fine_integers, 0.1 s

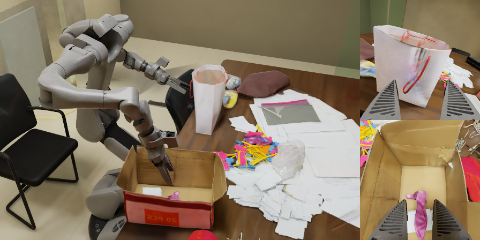R 447 -349 175, 30 14 -94, 29 -95 -5, 66. L 298 266 215, 93 2 -36, 14 -94 30, 119. Camera 902 -1456 1265, -29 77 -56, 94 35 0
44663,-34870,17526,-29743,-4367,-4888,6606,29844,26631,21538,24212,4300,16574,11876

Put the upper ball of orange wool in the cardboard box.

44528,-34674,18896,-29656,-4433,-4733,6728,29845,26631,21539,24212,4300,16575,11884
